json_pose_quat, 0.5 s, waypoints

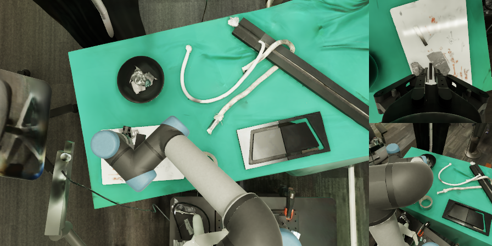R 290 496 33, 1 -6 -100, -99 13 -2, 17. Camera 260 294 1218, 10 1 -99, 4 -100 -1
{"arm": {"position": [0.290, 0.496, 0.033], "rotation": [0.014, 0.660, -0.751, 0.025], "gripper": 0.017}}

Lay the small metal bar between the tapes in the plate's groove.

{"arm": {"position": [0.290, 0.495, -0.001], "rotation": [0.013, 0.660, -0.751, 0.026]}}
